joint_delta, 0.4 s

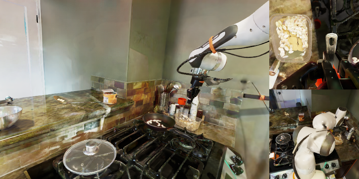R joints -10 2 -33 -118 10 128 -39, 453 -384 210, 18 -2 -98, 17 99 1, 14. Camera 215 494 425, 61 -77 -19, -77 -63 8

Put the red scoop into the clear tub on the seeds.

R429660494616596487405486
